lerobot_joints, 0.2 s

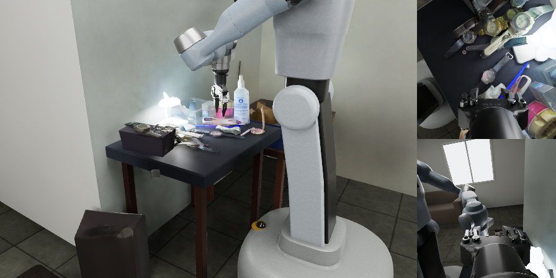R joints 37 17 -88 84 79 12 -74, 430 -213 405, 0 95 -31, 99 -4 -13, 55. L joints 4 -85 54 -81 -148 -41 -86, 378 -106 102, 0 0 -100, 82 -57 0, 59. Camera -276 1160 592, 45 -80 -40, -87 -49 0
{"right_j1.pos": 37.0, "right_j2.pos": 16.9, "right_j3.pos": -88.5, "right_j4.pos": 83.7, "right_j5.pos": 78.8, "right_j6.pos": 11.9, "right_j7.pos": -74.1, "right_grip.pos": 54, "left_j1.pos": 3.7, "left_j2.pos": -84.5, "left_j3.pos": 54.4, "left_j4.pos": -81.2, "left_j5.pos": -147.9, "left_j6.pos": -40.6, "left_j7.pos": -85.9, "left_grip.pos": 57}

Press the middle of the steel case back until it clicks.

{"right_j1.pos": 37.0, "right_j2.pos": 16.9, "right_j3.pos": -88.5, "right_j4.pos": 83.7, "right_j5.pos": 78.8, "right_j6.pos": 11.9, "right_j7.pos": -74.1, "right_grip.pos": 54, "left_j1.pos": 3.5, "left_j2.pos": -84.4, "left_j3.pos": 54.4, "left_j4.pos": -81.4, "left_j5.pos": -148.0, "left_j6.pos": -40.7, "left_j7.pos": -86.1, "left_grip.pos": 58}
